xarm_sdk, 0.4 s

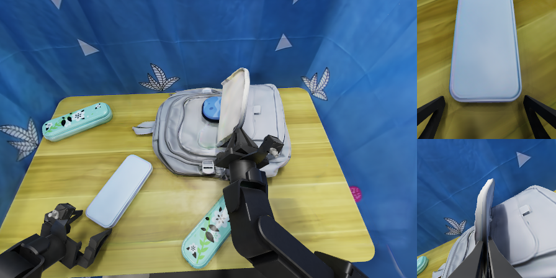R 459 -43 180, 100 3 -5, 0 -88 -48, 5. L 267 333 26, 58 -27 -77, -44 -90 -1, 100. Base. Camera 217 24 558, 50 1 -87, 1 -100 -1
right.set_servo_cartesian([458.9, -42.7, 179.7, -96.1, -60.9, -83.1])
right.set_gripper_position(43)
left.set_servo_cartesian([266.7, 333.0, 25.9, -179.5, -39.8, -26.2])
left.set_gripper_position(850)
base.move(0.0, 0.0, 0.0)

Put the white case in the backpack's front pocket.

right.set_gripper_position(0)
left.set_servo_cartesian([277.1, 327.3, 22.0, -179.5, -39.9, -26.4])
left.set_gripper_position(848)
